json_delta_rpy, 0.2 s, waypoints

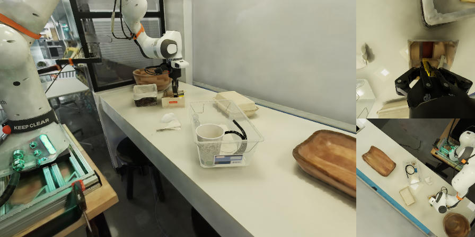R 656 77 56, -1 -1 -100, 71 70 -2, 16. Camera 19 -696 406, 57 69 -45, 75 -66 -6

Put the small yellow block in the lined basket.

{"arm": {"position": {"x": 2.4, "y": 0.8, "z": -2.9}, "rotation": {"roll": 0.3, "pitch": -0.5, "yaw": 0.1}, "grip": 0.32}}
